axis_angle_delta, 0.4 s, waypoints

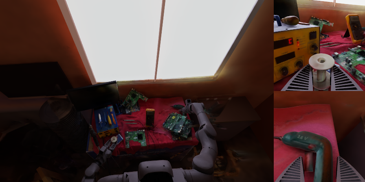R 680 -447 21, 44 -2 -90, -5 -100 0, 81. L 396 278 56, 83 -44 -34, -47 -88 0, 44. Camera -58 60 1324, 63 -1 -78, -6 -100 -3

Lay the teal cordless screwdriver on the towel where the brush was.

right position: 0.1 0.1 -0.1; rotation: 0.06 0.59 0.81 0.5; gripper: 2.5
left position: 0.0 0.0 0.0; rotation: 0.27 0.76 -0.59 0.1; gripper: 5.0
